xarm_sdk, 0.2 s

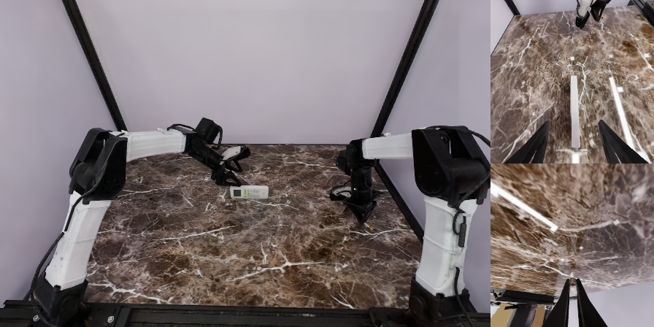R 293 -375 32, -28 -21 -94, 64 -77 -2, 9. L 412 27 102, 0 -74 -67, -100 2 -2, 67. Camera -176 -18 657, 77 3 -64, 3 -100 -1
right.set_servo_cartesian([293.2, -374.6, 31.5, -178.8, 20.4, 40.1])
right.set_gripper_position(79)
left.set_servo_cartesian([412.4, 27.2, 102.4, -178.1, -47.7, -92.3])
left.set_gripper_position(602)

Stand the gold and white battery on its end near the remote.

right.set_servo_cartesian([295.9, -302.5, 78.1, -178.3, 0.9, 43.1])
right.set_gripper_position(0)
left.set_servo_cartesian([411.4, 27.2, 100.3, -178.6, -47.5, -91.9])
left.set_gripper_position(611)
